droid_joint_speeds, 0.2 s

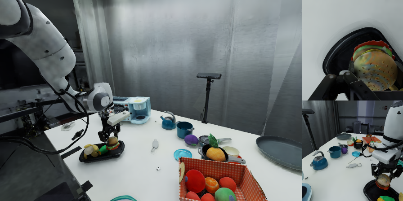R joints -4 7 28 -139 -8 144 -70, 440 200 92, -1 -3 -100, -98 -20 2, 63. Camera 144 -400 515, 71 65 -29, 66 -75 -7

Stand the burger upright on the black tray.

[0.01, 0.21, -0.04, 0.01, -0.18, 0.16, 0.06, 0.74]
